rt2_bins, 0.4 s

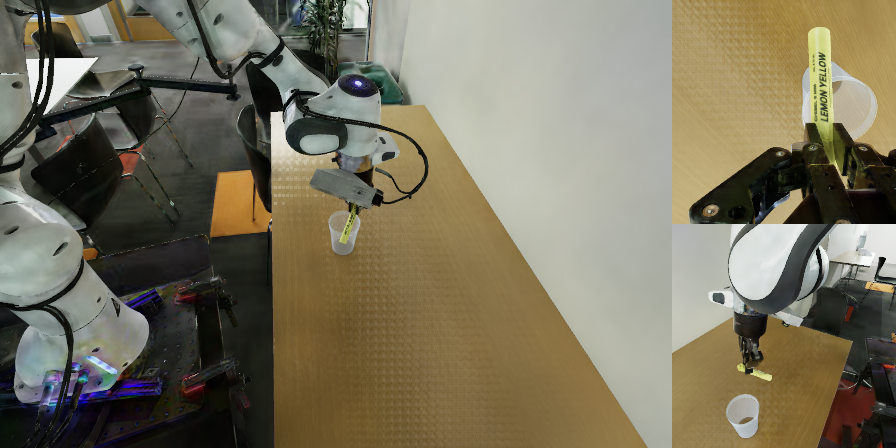R 576 136 218, 10 13 -99, -67 74 3, 16. Camera 297 -436 814, 26 65 -72, 93 -35 2

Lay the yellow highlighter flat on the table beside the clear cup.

0 126 93 108 103 157 121 254
